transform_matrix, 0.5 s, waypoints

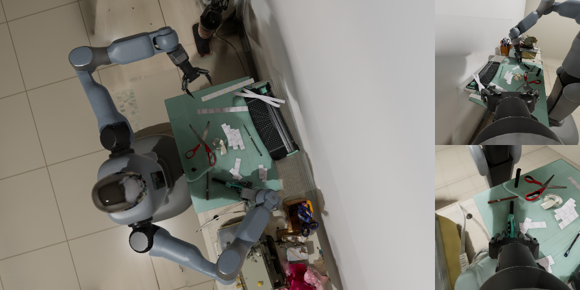R 417 -151 21, -35 21 -91, 51 86 0, 33. L 382 326 194, 28 -77 -58, -94 -35 0, 100. Camera 394 23 1987, -1 3 -100, 96 -28 -2
right matrix: -0.784 0.511 -0.353 0.417 0.464 0.859 0.214 -0.151 0.413 0.004 -0.911 0.021; gripper: 0.033
left matrix: 0.199 -0.938 0.283 0.382 -0.540 -0.345 -0.767 0.326 0.818 0.000 -0.576 0.194; gripper: 0.100

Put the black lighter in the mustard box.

right matrix: -0.783 0.512 -0.353 0.417 0.465 0.859 0.214 -0.150 0.413 0.004 -0.911 0.019; gripper: 0.052
left matrix: 0.208 -0.934 0.292 0.382 -0.538 -0.358 -0.763 0.326 0.817 0.001 -0.577 0.193; gripper: 0.101
